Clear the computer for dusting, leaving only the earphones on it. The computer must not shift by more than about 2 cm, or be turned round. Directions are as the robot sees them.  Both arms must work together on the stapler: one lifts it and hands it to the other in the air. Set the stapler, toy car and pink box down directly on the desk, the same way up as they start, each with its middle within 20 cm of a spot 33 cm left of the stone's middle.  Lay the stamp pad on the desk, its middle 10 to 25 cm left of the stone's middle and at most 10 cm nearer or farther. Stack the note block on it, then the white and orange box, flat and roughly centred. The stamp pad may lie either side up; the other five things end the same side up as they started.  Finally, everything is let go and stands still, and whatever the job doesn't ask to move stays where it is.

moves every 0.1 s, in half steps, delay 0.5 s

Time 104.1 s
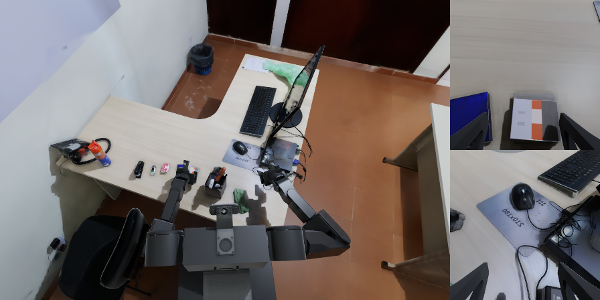C556 R552793420461551577589500545067e623770326 L454817432521556580597500475067e415796321

L512518497
L512518497
L512518497
L512518497
L510512496
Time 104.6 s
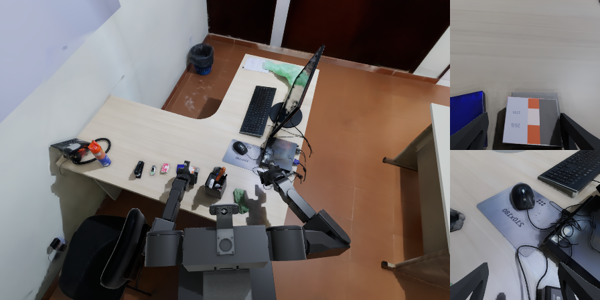C556 R552793420461551577589500545067e623770326 L454819433521556580597500475067e416797322

L508510496
L506510496
L504508496
L504508496
L502506498
L502504498
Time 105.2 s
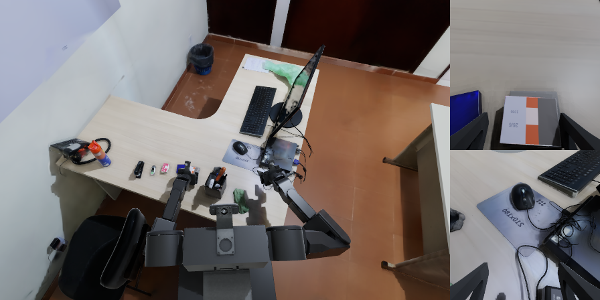C556 R552793420461551577589500545067e623770326 L455820433521557580597500475067e416797322

hold
hold
hold
hold
hold
hold
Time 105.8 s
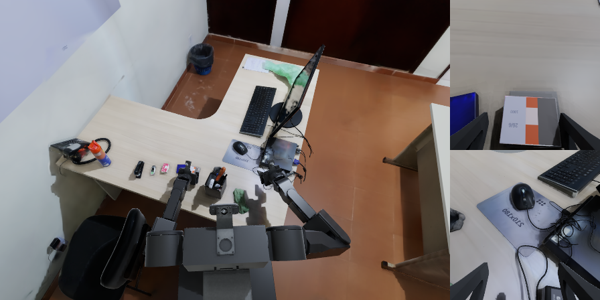C556 R552793420461551577589500545067e623770326 L455820433521557580597500474068e417797322

L500496500
L500490498
L502486502500496500508
L504480504502496498508
L508482504504498498505
L504482504
L502482504
L500482504
L500482504
L500486504
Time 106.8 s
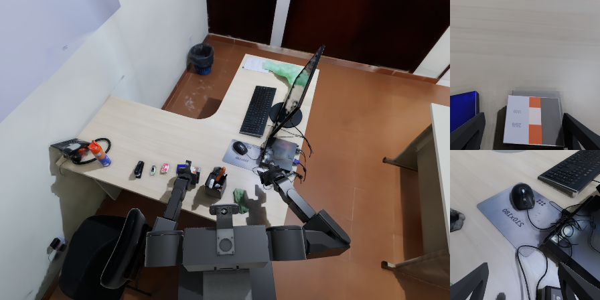C556 R552793420461551577589500545067e623770326 L455820433520558579597500476074e418797323

L500486504
L500488504
L498490504
L498494502
L496496502
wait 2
